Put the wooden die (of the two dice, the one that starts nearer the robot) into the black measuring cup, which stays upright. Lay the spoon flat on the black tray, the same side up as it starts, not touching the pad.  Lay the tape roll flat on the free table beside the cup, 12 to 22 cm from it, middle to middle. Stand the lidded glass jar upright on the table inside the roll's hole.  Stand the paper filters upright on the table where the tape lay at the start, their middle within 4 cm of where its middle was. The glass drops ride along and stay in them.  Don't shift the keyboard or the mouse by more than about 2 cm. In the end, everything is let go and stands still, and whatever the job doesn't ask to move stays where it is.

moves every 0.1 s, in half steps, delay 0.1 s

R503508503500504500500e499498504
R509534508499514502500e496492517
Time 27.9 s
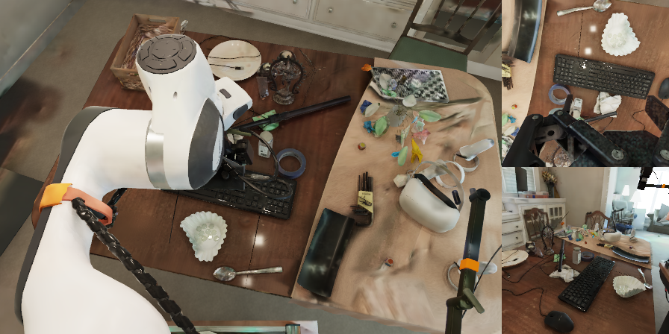C564 R485659326508599508401507507088e469590201

R520570514495528503500e495484537
R535614518492546507500e494476562
R547656518488562508500e494468587
R556690507485576509500e496466610
R558714488484586510500e503466626
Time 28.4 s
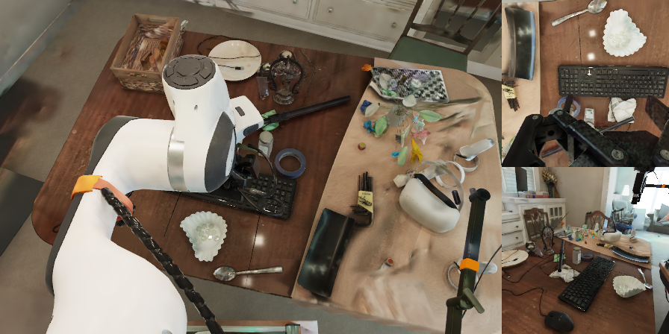C564 R489675327507600502405506529088e469588208

R556726466481594511500e510472637
R551728443481600508500e519478642
R543720421479602506500e528488641
R534706404479602504500e536496634
R521686394480596502500e540504625
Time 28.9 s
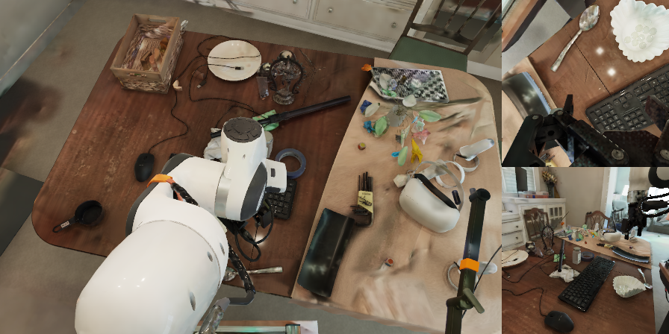C564 R500721315499599486442510581088e472584233

R513660392482588501500e542510611
R504630400483578499500e541512592
R498596416487562497500e535512572
R497562443491544498500e525510549
R498532470496528499500e513506526
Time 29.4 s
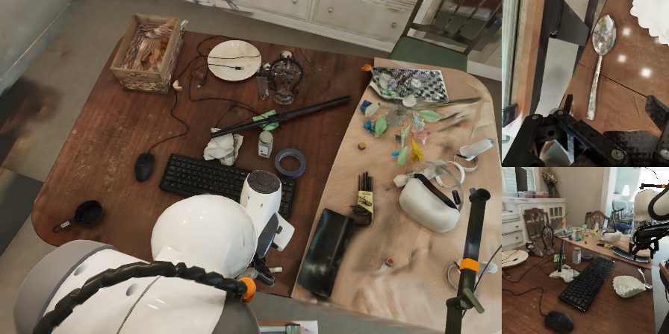C564 R501744297492597478480520596088e478585249

R500512490500516500500
R503502500501510498500
R500500503503508500500
R499500502503506500500
hold
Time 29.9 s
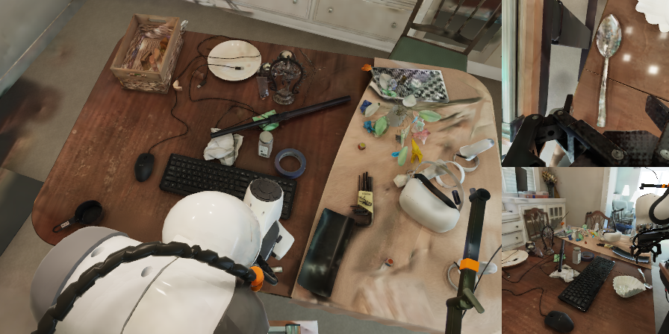C564 R501747295491597477487522597088e479585252

hold
hold
hold
hold
hold
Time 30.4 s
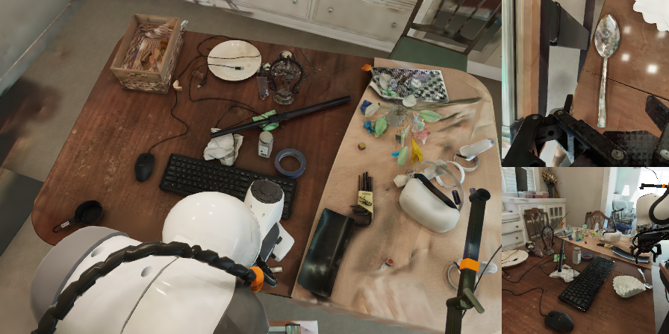C564 R501747295490597478489521597088e479585252

hold
R500522497505500497460
R499548492513500493460
R495574483519500492460
R493594477520500491466
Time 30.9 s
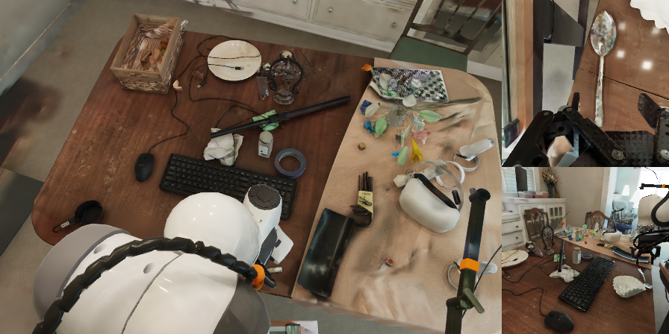C564 R501749295493598484490515598069e480586254

R493588477516500493476
R497584482509498495486
R500578487504496498500
R502568494
R504560498499494502500
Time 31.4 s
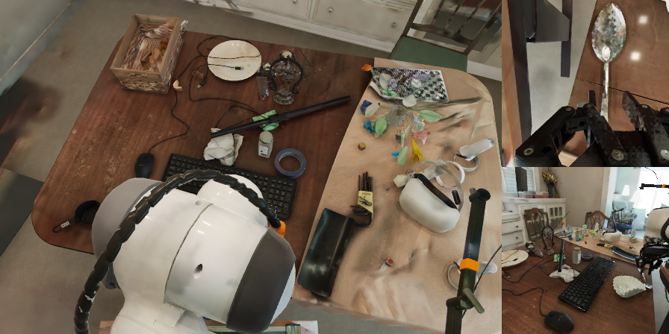C564 R500762292498600494493505600039e487592269

R506544502499494502500
R508530506499494502500
R507520508499494502500
R507514508499494502500
R505512507499494502461
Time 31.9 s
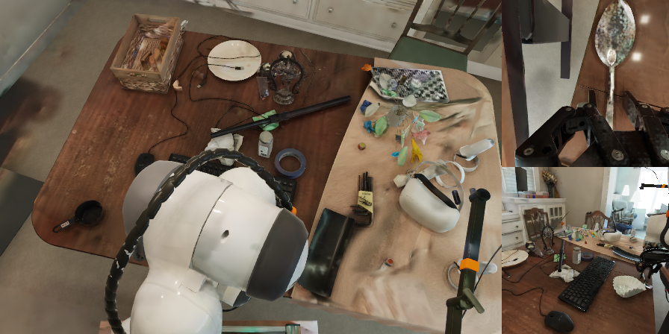C564 R500767291498600494494506600039e491598276

R506510505499494502461
R506510502499494502464
R504508501499496502475
R500506500497498500485
R500504500497500500491
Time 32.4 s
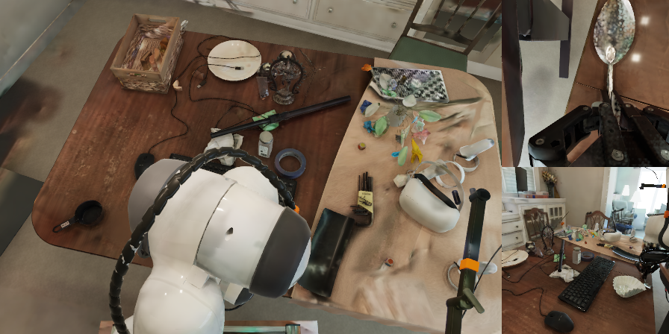C564 R500768292497600494491505599009e492598277

R498504499497500500491
R498504499497500500491
R498504499
R498504499
R498504499
R498504499
R500486500
R500470500
R509448505493500502491
R517430511489500504491
R525418517488500506491
R524414522488500506491
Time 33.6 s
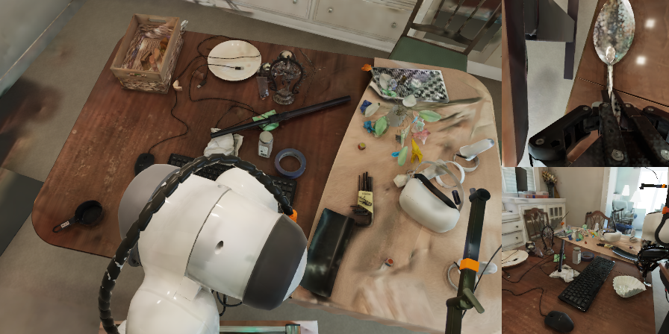C564 R503764293494599488491511599009e490595272

R514432514492498504491
R505452507
R497470497
R493480492
R493482492
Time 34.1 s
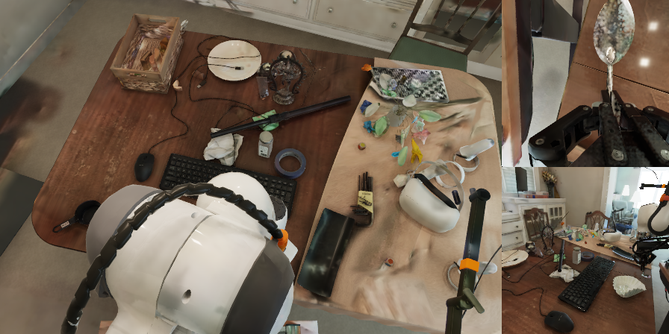C564 R505758296492599485491514599009e486590264

R493482492
R495482493
R495486496
R495490493
R495496496
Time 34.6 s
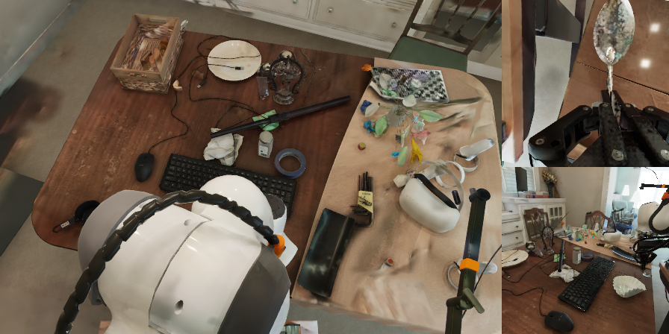C564 R505756295493599484489515598009e485589262

R497500497
hold
hold
hold
hold
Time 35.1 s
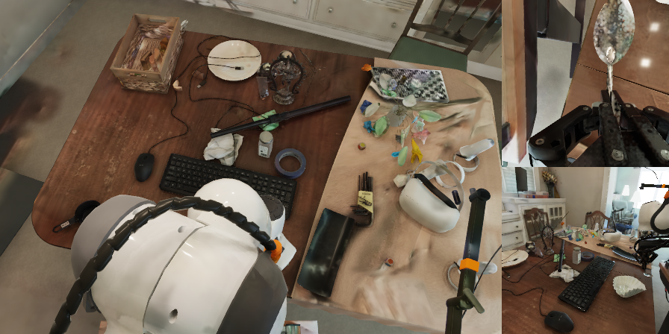C564 R504755294493599485490515598009e484589261

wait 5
R519498505501488498491
R538494510503476500491
R560490515504464501491
R577486519506454502491
R589486518504446501491
R594486514503444503491
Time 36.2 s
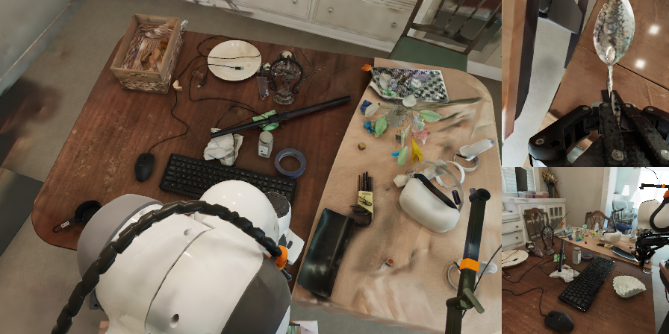C564 R513753298497599487470512595009e486589260

R597490514503444503491
R600492516503444503491
R580498513500456503491
R582502513500458503491
R586504515500454503491
